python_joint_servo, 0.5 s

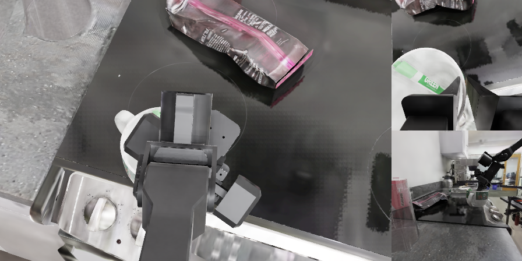R joints 13 110 73 -22 5 31, 456 94 87, 53 4 -85, -26 -94 -21, 7. Camera 153 6 790, 45 14 -88, 30 -95 1
arm.servo_j([0.232, 1.912, 1.273, -0.381, 0.079, 0.536])
arm.gripper.move(0.007)

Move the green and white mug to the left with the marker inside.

arm.servo_j([0.258, 1.906, 1.296, -0.401, 0.095, 0.563])
arm.gripper.move(0.000)
